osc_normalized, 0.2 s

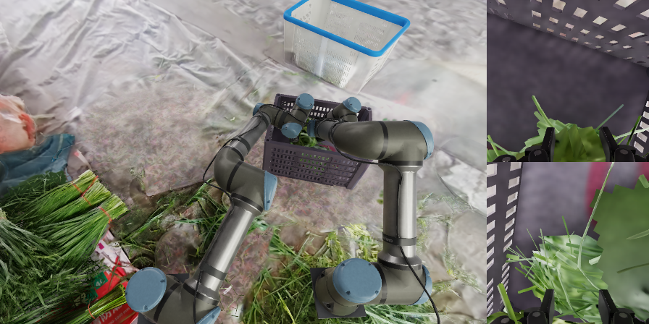R 771 -365 106, 17 37 -91, -98 -2 -20, 45. L 761 -253 123, 20 6 -98, 98 3 20, 44. Camera -144 24 1237, 56 -1 -83, -4 -100 -1

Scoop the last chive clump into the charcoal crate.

[-0.002, -0.007, -0.030, 0.000, 0.000, 0.000, 0.00, -0.002, -0.006, -0.029, 0.000, 0.000, 0.000, 0.00]
